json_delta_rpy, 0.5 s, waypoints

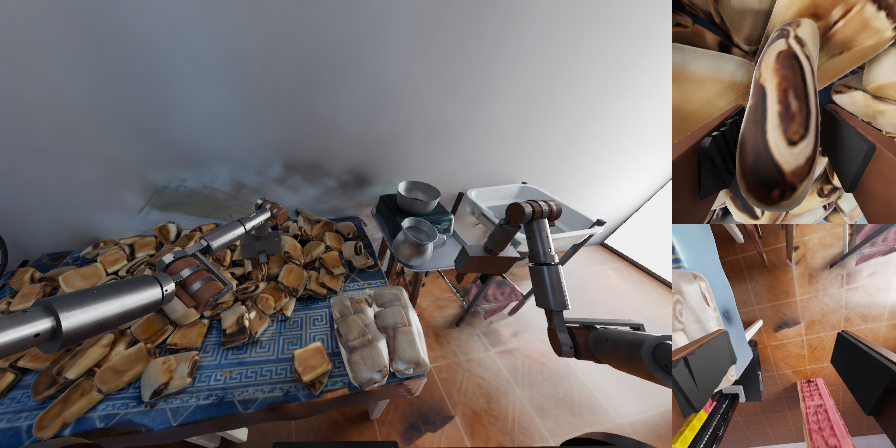R 590 -457 213, 4 0 -100, -3 -100 0, 72. L 741 309 125, -6 23 -97, -45 86 23, 49. Base. Camera 150 -1 814, 77 -1 -63, -1 -100 0

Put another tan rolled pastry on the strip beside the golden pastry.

{"right": {"position": {"x": -0.8, "y": 0.2, "z": -1.0}, "rotation": {"roll": -0.2, "pitch": 0.0, "yaw": -0.2}}, "left": {"position": {"x": -0.2, "y": -4.2, "z": 7.1}, "rotation": {"roll": -0.1, "pitch": -0.5, "yaw": 0.0}, "grip": 0.45}, "base": {"forward": -0.2, "left": 0.2, "turn_left": 0.1}}
